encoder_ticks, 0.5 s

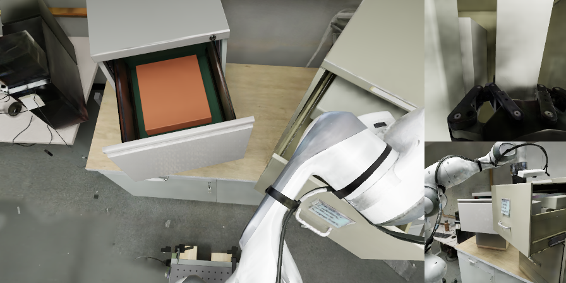R joints 3 0 -46 -70 0 75 -102, 381 -360 631, 5 -5 -100, -85 52 -7, 56. Camera 196 -58 1299, 36 3 -93, 6 -100 -1
2086,2049,1521,1252,2046,2896,889,56

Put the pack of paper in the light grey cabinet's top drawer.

2102,1945,1574,1316,2003,2949,927,17
